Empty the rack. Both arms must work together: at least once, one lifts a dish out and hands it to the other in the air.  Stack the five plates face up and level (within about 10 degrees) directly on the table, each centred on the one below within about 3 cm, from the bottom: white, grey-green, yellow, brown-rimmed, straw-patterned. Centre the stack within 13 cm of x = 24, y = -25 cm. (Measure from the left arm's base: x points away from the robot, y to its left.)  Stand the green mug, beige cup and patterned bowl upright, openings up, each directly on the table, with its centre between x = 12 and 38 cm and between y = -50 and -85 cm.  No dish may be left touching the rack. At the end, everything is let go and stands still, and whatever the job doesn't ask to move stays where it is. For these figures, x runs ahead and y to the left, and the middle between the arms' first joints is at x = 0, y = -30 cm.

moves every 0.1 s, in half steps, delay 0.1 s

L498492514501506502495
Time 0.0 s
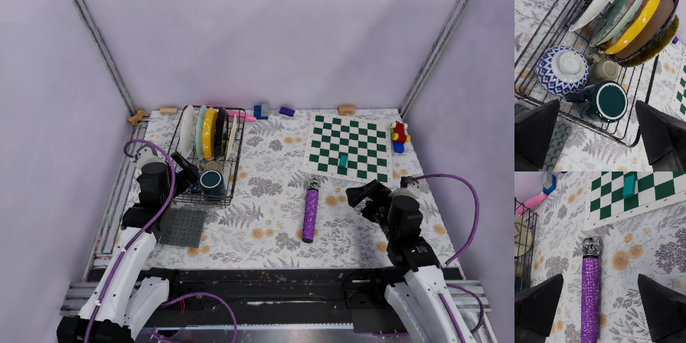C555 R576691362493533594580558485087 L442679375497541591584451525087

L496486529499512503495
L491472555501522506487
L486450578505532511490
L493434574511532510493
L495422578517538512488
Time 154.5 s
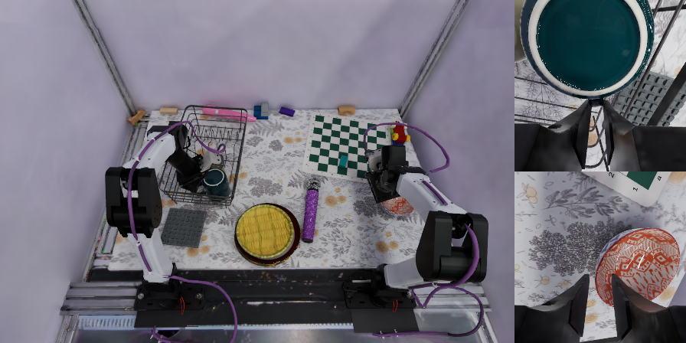C555 R603709374515587546594473519028 L449710379540591496520487403013

R461434496498504538500 L500408509
R449442500498504547500 L501382517509500500490
R443444505500506551500 L501374517515500499490
R444456502500504547500 L502392504514500498490
R438460505498504547506 L503390496520498495490
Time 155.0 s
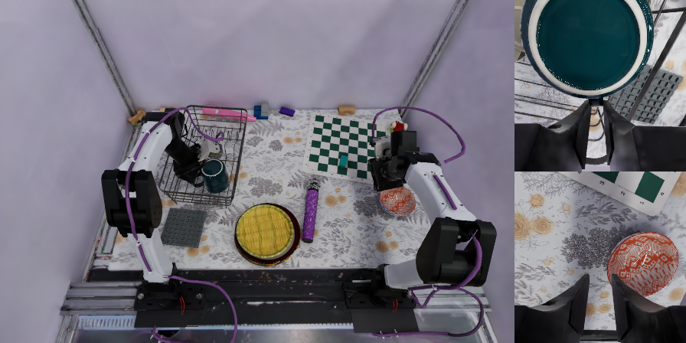C555 R596700375498589546598494517028 L449696381540592499520490403013

R437456508501504548506 L503380496529496491490
R442454512501504544505 L505376502532496489490
R434446516503506549500 L524390504533488476490
R424440518503506554500 L537412504528478465490
R415434520504504560500 L555438503522472454490
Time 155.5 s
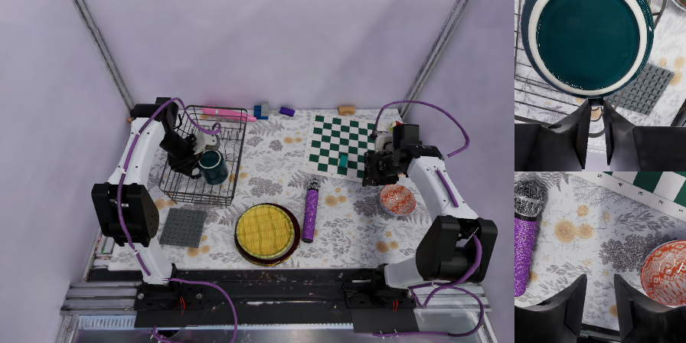C555 R585695377478586547597518513034 L450682379544589510524499403013

R406428522504504565500 L566454504522468448490
R405424523505502566506 L577458512522468443490
R401420525505500566506 L583454521525468442490
R399414530505498566506 L591446528526470439490
R401408534507498567500 L596440530526472437490
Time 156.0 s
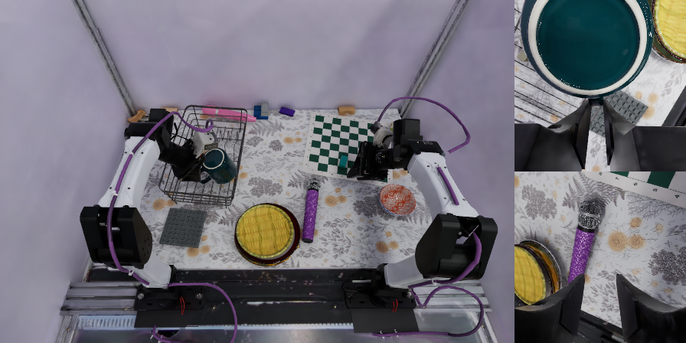C555 R571687379453574547586550508039 L458683374559577523545492411013

R404404535507496567500 L600434530522478434490
R405400534507496567500 L599428531519480433490
R429416527507494552500 L574426536521488446490
R431414526506492550500 L571422533519492447490
R430410524505490553500 L574418531517494443490
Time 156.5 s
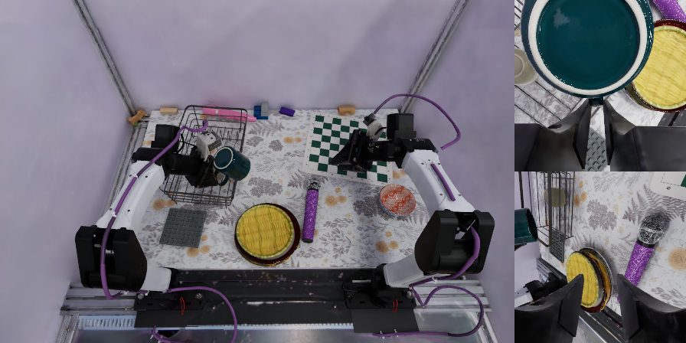C555 R556678384433556548567574506040 L470683373573560532555476420013

R422400526503488558500 L581418521513496439490
R418392528503486563500 L583414516509498436490
R419388525499484563500 L579404518509500434490
R423386523497480563500 L574398520510500433490
R427388519496478562500 L568394519510502433490
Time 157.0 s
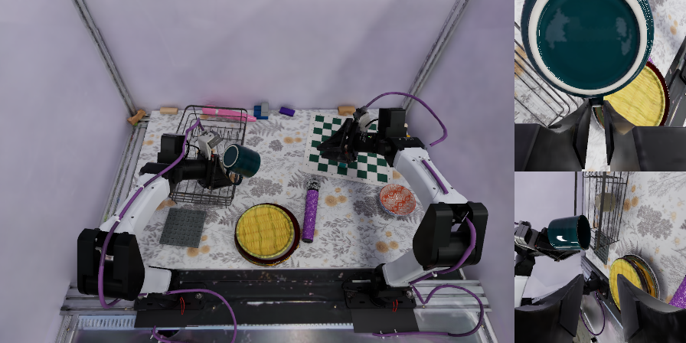C555 R542667389417534543539592503040 L481683372584541534552450431013

R430386515495476560500 L564392514509504436490
R432388510495474560500 L557386513511504435490
R433394503494472558500 L553384513512504437490
R429416494497476546500 L545390512514504440490
R432438483500482533500 L538396511515504448490
